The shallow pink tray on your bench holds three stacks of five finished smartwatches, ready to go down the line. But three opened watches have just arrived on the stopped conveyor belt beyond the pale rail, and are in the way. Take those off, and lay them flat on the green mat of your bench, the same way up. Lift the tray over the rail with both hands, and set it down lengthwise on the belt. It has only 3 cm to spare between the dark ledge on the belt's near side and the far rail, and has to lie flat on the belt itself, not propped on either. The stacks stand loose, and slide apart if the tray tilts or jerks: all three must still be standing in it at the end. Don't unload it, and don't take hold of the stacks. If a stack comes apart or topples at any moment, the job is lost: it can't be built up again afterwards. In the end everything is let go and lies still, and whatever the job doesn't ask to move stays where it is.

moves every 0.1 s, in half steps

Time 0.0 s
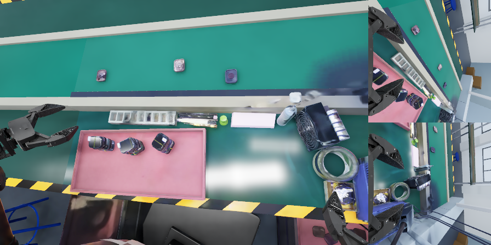C569 R559630249511558581599500486093e499623147 L373634305560559555568500427092e356613192

L511504508500496500500
L522506515498494501500
L557512532497488499496
L580518549498480501500e508518530
L610520560498478501492e517528550
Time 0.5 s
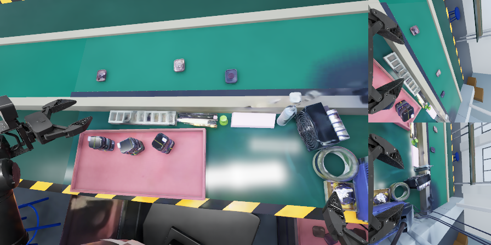C569 R559630249511558581599500486093e499623147 L380637312551560561577500436090e358615195

L619526564497476502494
L631522569497476499492
L632520568496478497495
L632520568496478497493
L631522569496476497495
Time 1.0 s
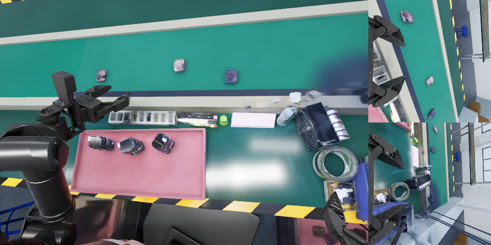C569 R559630249511558581599500486093e499623147 L406645330531565570591501459080e376626216

L634522567496474497493
L632524568496474497495
L623526571496472500493
L619532580495466503495e544484595
L626534581492464502493e551478600
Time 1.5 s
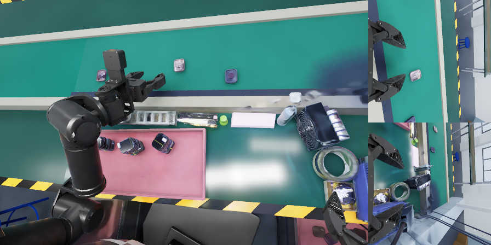C569 R559630249511558581599500486093e499623147 L435651347513566574598500482070e396627233

L625536574490464503495e557470601
L597530553492474502500e547472579
L562520529495488503500
L521508513
L513500502
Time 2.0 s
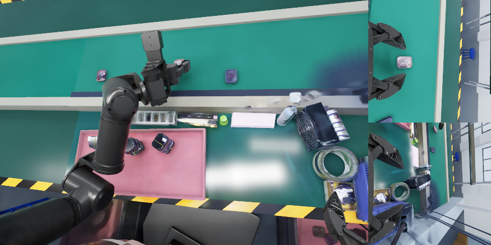C569 R559630249511558581599500486093e499623147 L450656357500569572600502498067e404622247

hold
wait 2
L503512505
L502524512501498497500
L501544518500494500500
L501556522499494503500e481494524
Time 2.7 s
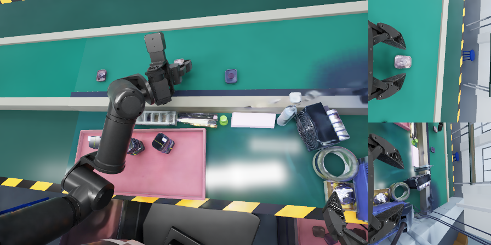C569 R559630249511558581599500486093e499623147 L451662359499569572600500502067e404622247

L504546516e473492529
L494532515
L498516508500500500460
L499506503500500500460
L499500503500500500464e478496515
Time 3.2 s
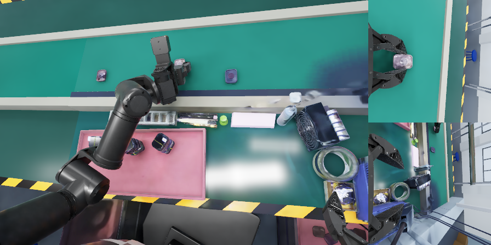C569 R559630249511558581599500486093e499623147 L452668362498569572600501502039e401621251

L499500503500500500482e478496515
L495500503502500503483
L500500500501500502483
hold
hold
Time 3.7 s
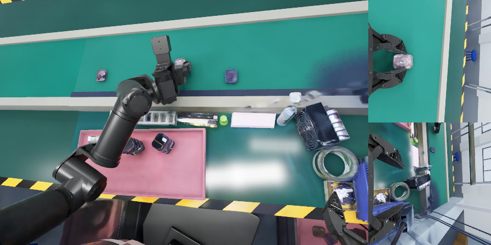C569 R559630249511558581599500486093e499623147 L452668362498569572600501502039e399621252

hold
hold
hold
hold
L500484500
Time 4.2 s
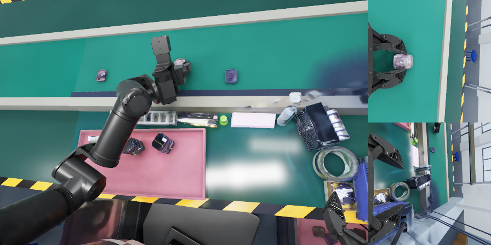C569 R559630249511558581599500486093e499623147 L452668362498569572600501502039e399621253

L501470497
L509440488502502499490
L519420476501504497490e486496512
L543440441501506497490e485504494
L552468418503510501490
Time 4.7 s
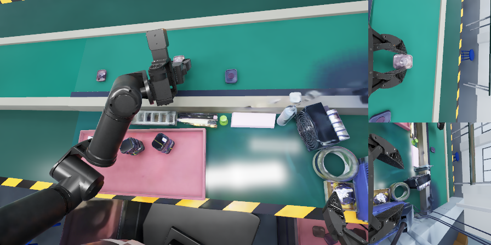C569 R559630249511558581599500486093e499623147 L456654353499569572600501500039e397621252

L574498387500514500490
L575504380500514500490
L579506375499514498490e499516450
L577506376499512498490e499512457
L575506377500514500490
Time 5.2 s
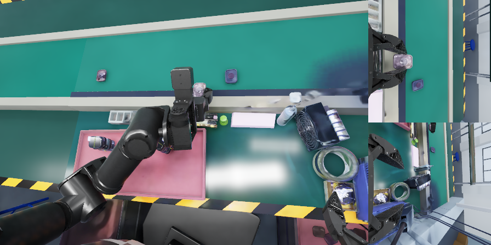C569 R559630249511558581599500486093e499623147 L474655324507569572599501490039e398625239

L576506374500514500490
L577508376499514498490
L577510376497514499490
L564538393497512499490
L556566409499512498490e496502477
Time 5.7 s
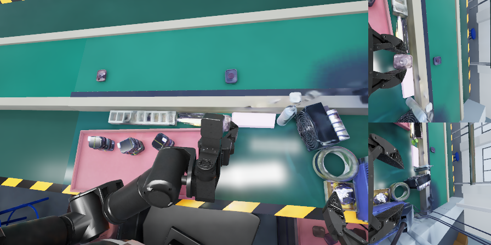C569 R559630249511558581599500486093e499623147 L492659296515569571598500479039e402627227

L530594439499510503490e484502493
L515602466499508503490
L501580486
L499558489
L501536497e494498522
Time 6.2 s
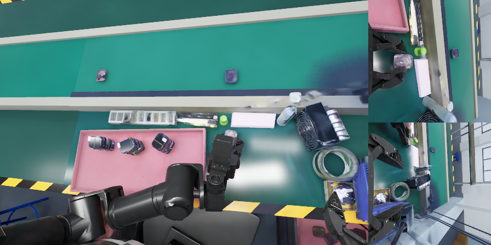C569 R559630249511558581599500486093e499623147 L495679289517569570597500476039e400627226

L500528496e491498528
L500510504
hold
hold
hold
hold
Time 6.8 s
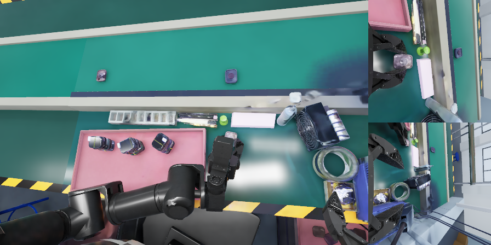C569 R559630249511558581599500486093e499623147 L495681289517569570597501475039e399627230

L500500500500502500516
L500500500500502500516
L500498500500500500513
L502498499500500500505e500498512
Le498498513
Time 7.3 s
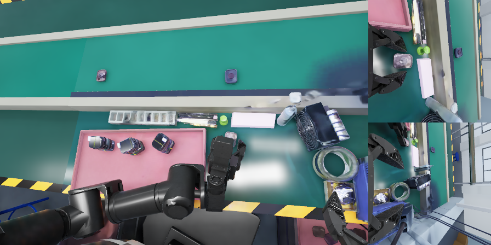C569 R559630249511558581599500486093e499623147 L495681289517569570597501475053e399627230

hold
hold
hold
R493502504 L498486501
R486502508 L499472503
R463506516 L501434511499498498500
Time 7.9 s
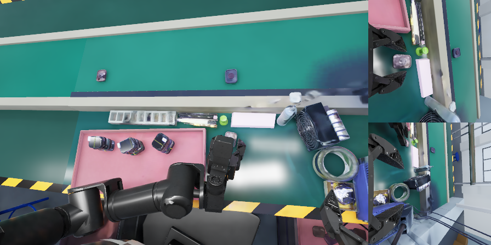C569 R557630250512558581599500485093e498623147 L495677289517570570597502475053e399627232

R449508524 L496406518497496499500
R426512535498498501494e487498493 L483388539496494497500
R413514542498498501494e490498494 L469388554496494497500
R402514546498494501491 L438418581496492497500
R401516549497494502494 L416448595496492497500
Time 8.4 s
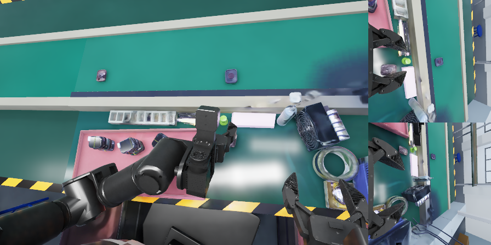C569 R539634259512560579599499485086e494623147 L486655300514574566598500479053e396625239

R405516556497496502493 L397476606497490502500
R406512562498494501495 L397488606497490502500
R412516568497494504494 L389494601496490500505
R417520572497496502495 L387494596496492500505
R425516579496496500494 L381494590497492502505
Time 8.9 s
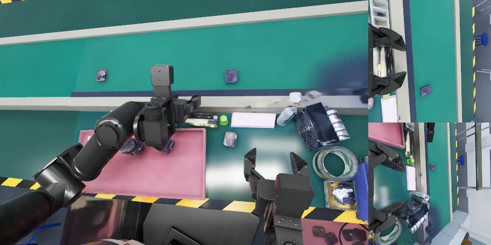C569 R518639275510563577599500487078e492626160 L459654324510577563599500485057e381621249

R426518581495494503500 L378496585497490502500e443480521
R439516587494494501495 L373498576495490503500e442480512
R444522589492494502500 L372502565494492501500
R458518593493496499500 L367500561497492502500
R471520592491498500500 L364500556495492503500
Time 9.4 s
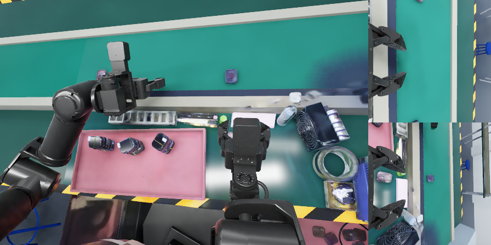C569 R503645297506568573600500492073e496626181 L428654341506580559600500490059e364615253

R479518597489496501500 L364500547495492503500
R487518599489496501500 L362500544495492503500
R490520600490496499495 L362502536494492501500
R490522600490496499495 L359500536495492503500
R489520598488494500495 L358500534495492503505
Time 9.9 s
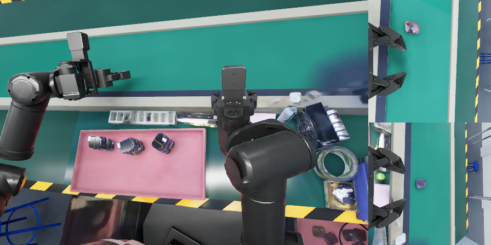C569 R498652322503575566600501495069e507618206 L395654351502583555600500495059e347604254

R491520594488494500500 L362500532495492503505
R495514581491496500500 L373500530497492502505
R495514565493496499500 L385500528497494502500
R497508543 L419500518
R497504527496498497500 L447498512498496501500
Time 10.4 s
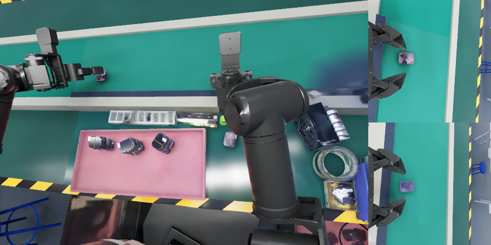C569 R497655338500579562600501498067e513605222 L368655358499585553600501499064e338595254

R496502514e513480515 L479500503e501500502
R500500504 L491500500e505504502
R506502499 L504498503
R503502498 L502498503
hold
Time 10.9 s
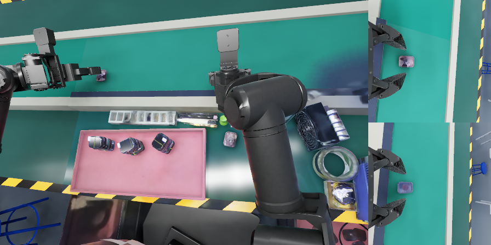C569 R497655339500579561600501499067e514603224 L366655358499585552600501500065e338595254

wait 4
R503516505 L500514504
R504528511 L499528507500502500500
R507548517 L501548511498504501500
R507558521e511482515 L502562515498506501500
R503550514e512480514 L501550511
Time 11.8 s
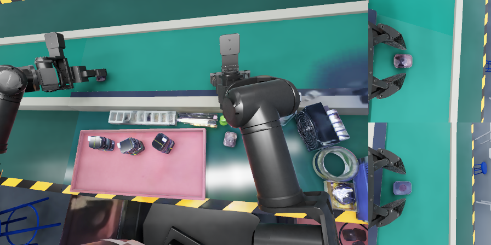C569 R497663343499579562600502498067e515601226 L367663361500585552600501497065e339595255

R508536507 L498536505
R504516507500498500460 L500516504500500500460
R499506503500498500460 L502508499500500500460
R499498503500500500463 L500502500500500500466
R499498503500500500481 L500502500500500500483
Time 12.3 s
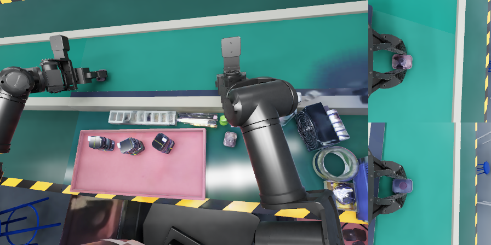C569 R498668344500579561600501499037e516600227 L366668362500585552600501497039e340596256

R498500501500500500486 L500502500500500500483
R498500501500500500486 L499502498500500500483
R498498501500500500486
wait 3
R500486500 L499488498
R501474497 L499476498
R503446489503498501490 L495450491
R511428478502496499490 L489426485
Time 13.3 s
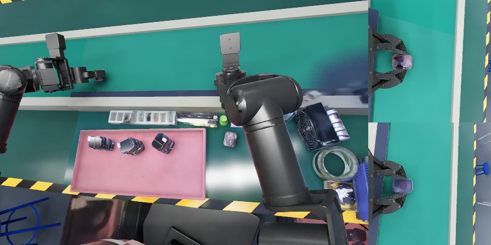C569 R497663342499580560600501500037e517600226 L367664360501586551600501497039e339595255

R521442447502492499490e563508460 L473436460503502501490
R527464421503490501490e576520434 L462456437503504501490
R541496390499488498490 L451484408501504502490
R533504380500486500490 L447494397501504502490
R537506378500484500490 L442500388500504500490
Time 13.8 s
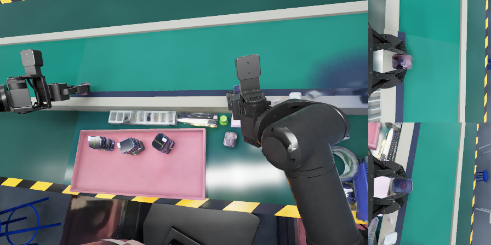C569 R505655318493579561599501511037e536604206 L357656339503586552600501493039e330594235

R535508375500484500490 L444496392500504500490
R537514378500486500490 L447510401501504502490
R533524380500486500490 L454524411e486476393
R527554402499488498490 L471556436500502500490e493480422
R520580422497488499490 L479580459
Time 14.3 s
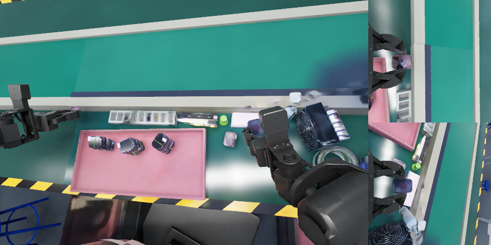C569 R514662292485578560597501523037e550603180 L346663319504585553599501490039e328592211

R505594447496490500490 L496588477497502499490
R504596470497494499490e485518469 L502586487
R499572482e480522484 L506562494
R497552486 L508540498
R498530497 L504524503
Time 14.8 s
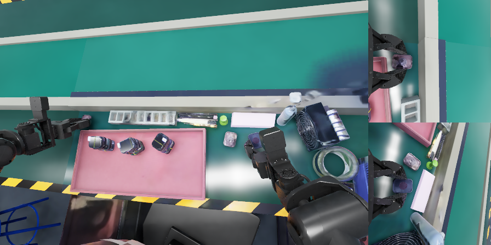C569 R515678287483579559596501527037e549605173 L345679316505586552599501489039e329594209

R498526497 L504520503
R496516497 L504510503
R496506497 L504502503
L501498506
L500498504
L502498503
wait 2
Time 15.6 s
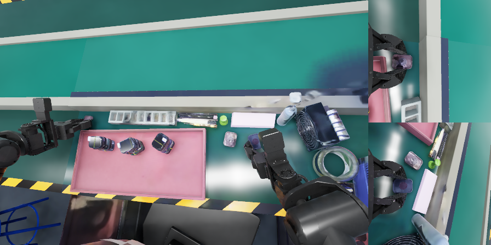C569 R515681286483579559596501527037e548605173 L346681316505586551599501489039e329595210

R499500498500500500519 L501498502501502502516
R499500498500500500519 L501498502500502500516
R499500498500500500516 L502500499500500500513
R500500500500500500506 L499500498500500500505
hold
